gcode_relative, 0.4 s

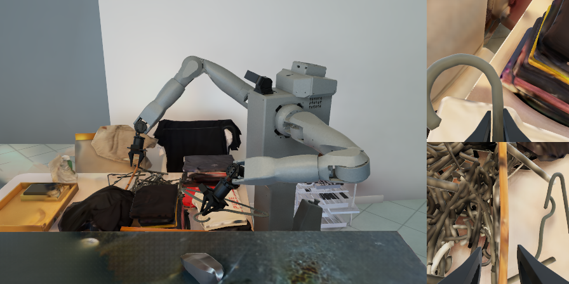R 700 -293 142, 29 37 -88, 91 -38 14, 34. L 539 356 174, 64 -8 -77, 18 -95 24, 11. Base. Head -6 64. Camera 984 1615 963, -34 -88 -34, -93 36 0

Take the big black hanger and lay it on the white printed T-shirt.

T1 G91 G1 X0.0 Y0.0 Z0.0 A0.0 B0.0 C0.0 S33.8
T2 G91 G1 X-1.7 Y6.5 Z-5.9 A0.0 B0.3 C0.2 S0.0
